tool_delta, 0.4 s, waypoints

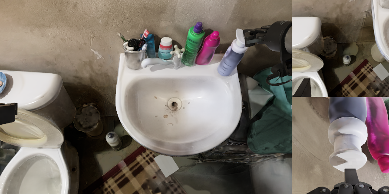R 293 558 445, -27 71 65, -92 0 -39, 0. L -285 373 143, 2 89 45, 100 1 -7, 88. Camera 784, -2 92 39, 100 2 0

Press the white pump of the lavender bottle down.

R510500510500500500499
